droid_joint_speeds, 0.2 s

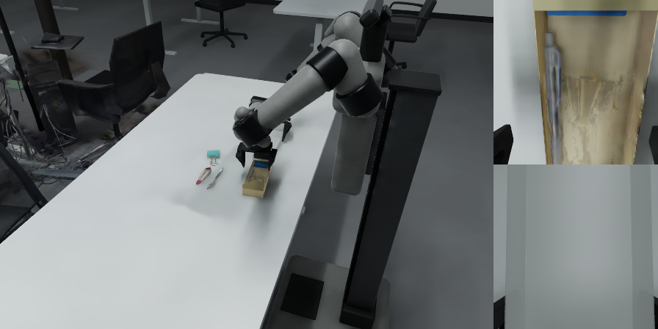R joints -43 73 -77 -90 13 -16 -41, 312 -284 20, 0 50 -87, 100 -1 0, 75. L joints -53 24 -82 -110 42 73 -6, 302 -14 59, 2 -8 -100, -99 -11 -1, 89. Camera -34 1058 870, 27 -77 -58, -95 -33 0

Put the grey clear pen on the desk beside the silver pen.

[0.00, 0.00, 0.00, 0.00, 0.00, 0.00, 0.00, 0.24, -0.07, -0.01, -0.12, 0.05, 0.30, -0.13, 0.23, 0.00]
